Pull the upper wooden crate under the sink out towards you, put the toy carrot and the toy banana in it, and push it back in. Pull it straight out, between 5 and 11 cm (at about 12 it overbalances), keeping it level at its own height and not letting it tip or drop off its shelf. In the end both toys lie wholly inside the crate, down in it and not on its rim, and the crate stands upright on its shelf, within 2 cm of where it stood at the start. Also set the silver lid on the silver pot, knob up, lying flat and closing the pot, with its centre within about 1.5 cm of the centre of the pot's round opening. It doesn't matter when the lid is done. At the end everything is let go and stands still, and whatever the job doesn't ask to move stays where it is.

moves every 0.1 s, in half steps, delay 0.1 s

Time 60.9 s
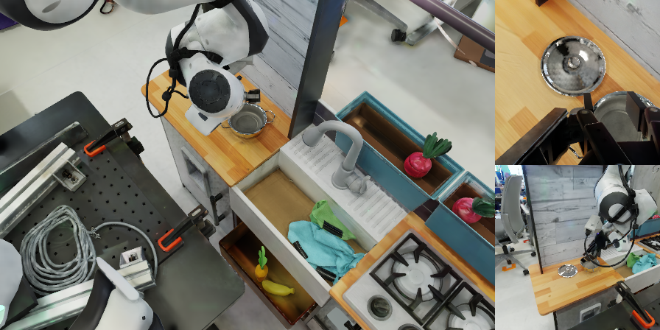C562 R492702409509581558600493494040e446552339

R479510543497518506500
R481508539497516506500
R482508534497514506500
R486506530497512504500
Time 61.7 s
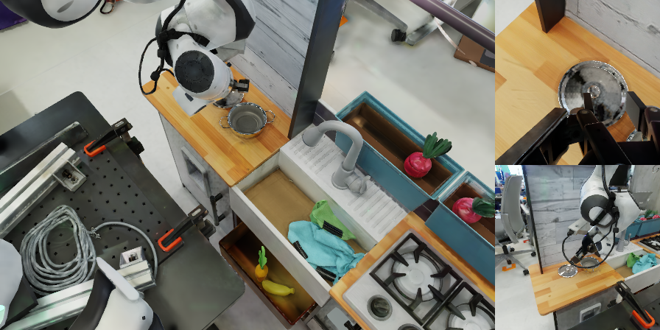C562 R487704418510582557599499484040e443557344

R488502518496508502500
R490502513496508502500
R493502507496506502500
R494500503
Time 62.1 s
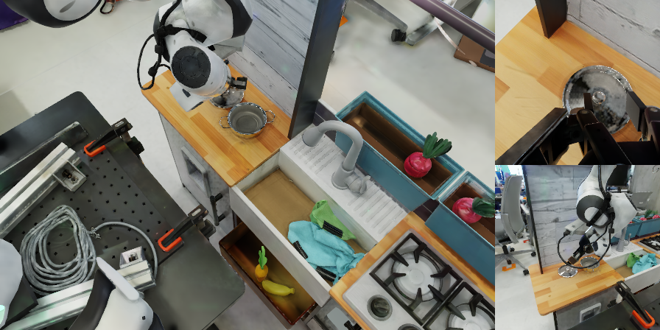C562 R486704420511582557598500482040e443558345

R496500500
R496498500
R496498500
R496498502
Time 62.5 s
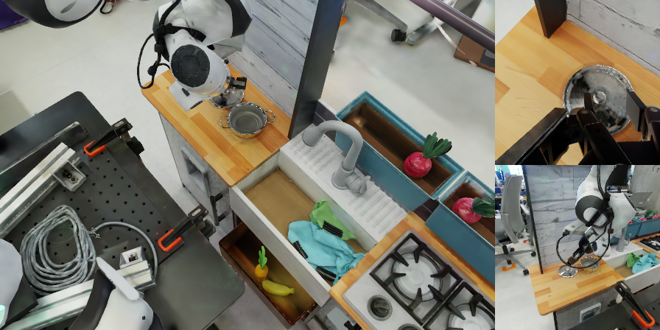C562 R486704420511582556598500481040e443558345

hold
hold
hold
hold
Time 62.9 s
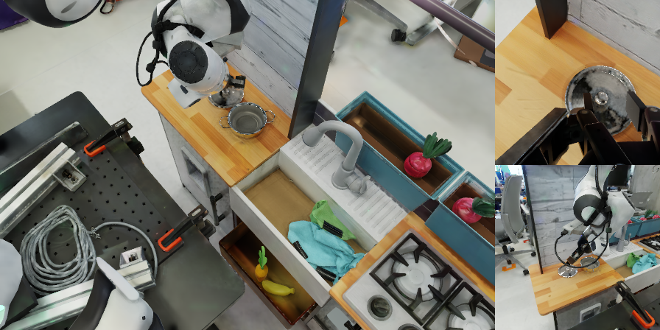C562 R486704421511583555598500480040e443558345

hold
R503520506
R506536513
R506540513
R504544516
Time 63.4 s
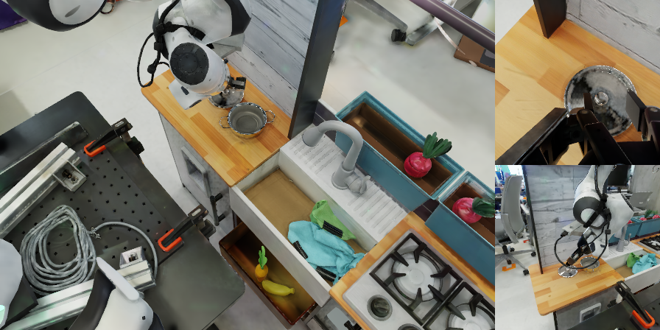C562 R486707421511583555598500480040e443561346

R502540518
R502534520
R504528518
R504524516
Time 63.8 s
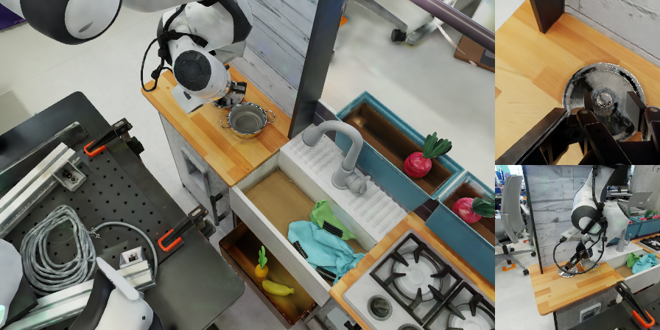C562 R486712423511583555598501479040e444566347

R503522512
R503522510
R503522510
R503518508
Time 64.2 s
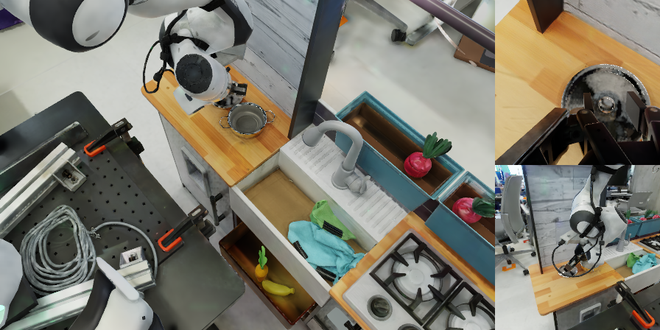C562 R487715425511582556598501479040e444569348

R503512506
R502506504
R502502504
hold
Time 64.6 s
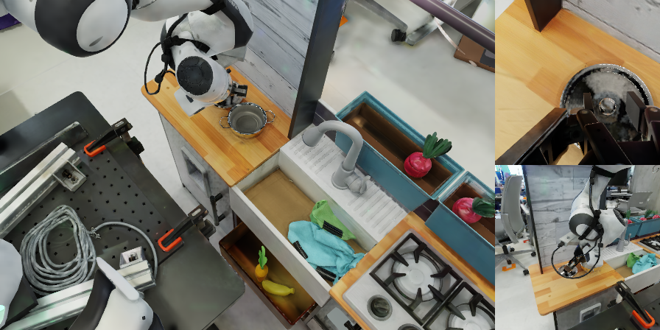C562 R487717425511582556598501479040e444571349

hold
hold
hold
hold
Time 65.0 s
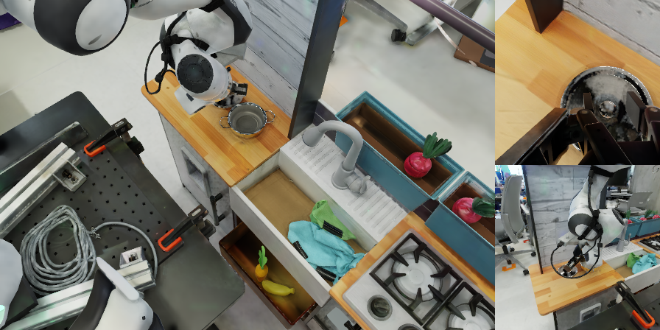C562 R487717426511583555598500480040e443571349

hold
hold
R500500500502500500460
R500500500502500500460
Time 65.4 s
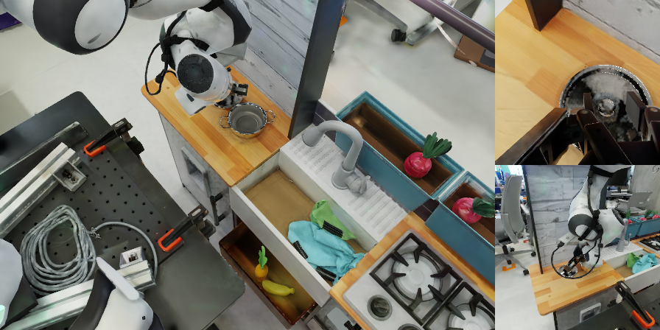C562 R487717425511583555598500480036e443571349

R498500500502500500464
R498500502502500500475
R498500502502500500483
R498500502502500500483
